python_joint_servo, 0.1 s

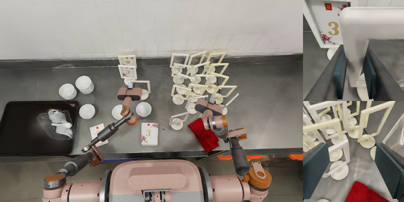R joints 144 -78 -116 -126 -7 137 38, 453 -343 289, 66 -36 -67, -48 -88 0, 49. L joints -112 -93 145 -99 29 75 -53, 634 121 193, 86 -10 -50, -9 -100 4, 16. Camera 46 15 1277, 39 -1 -92, -4 -100 0
right.servo_j([2.507, -1.366, -2.021, -2.191, -0.117, 2.389, 0.671])
right.gripper.move(0.049)
left.servo_j([-1.954, -1.630, 2.533, -1.737, 0.509, 1.313, -0.927])
left.gripper.move(0.016)

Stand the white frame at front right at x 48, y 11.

right.servo_j([2.412, -1.284, -2.013, -2.182, -0.201, 2.360, 0.762])
right.gripper.move(0.055)
left.servo_j([-1.930, -1.600, 2.557, -1.691, 0.534, 1.256, -0.986])
left.gripper.move(0.002)
